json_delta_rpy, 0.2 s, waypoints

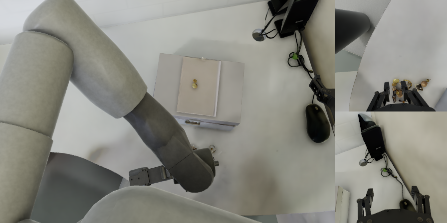R 474 -234 226, 82 10 -57, 12 -99 -1, 72. L 195 10 42, 1 0 -100, 87 49 1, 23. Camera 126 37 917, 23 8 -97, 32 -95 0

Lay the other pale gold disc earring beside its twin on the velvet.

{"left": {"position": {"x": 0.5, "y": -1.0, "z": -18.1}, "rotation": {"roll": -0.1, "pitch": -0.1, "yaw": 0.1}, "grip": 0.30}}
